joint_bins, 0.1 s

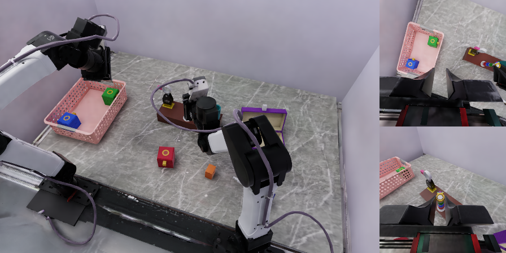R joints 39 104 46 51 0 1, 389 14 143, 77 63 -11, 63 -78 -1, 23. L joints -16 72 79 -58 -24 -27, 302 274 258, 67 23 -70, 33 -95 1, 33. Camera -211 -204 799, 59 21 -78, 33 -95 -1

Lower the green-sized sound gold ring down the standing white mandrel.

128 129 126 132 128 128 0 128 128 128 128 128 128 97
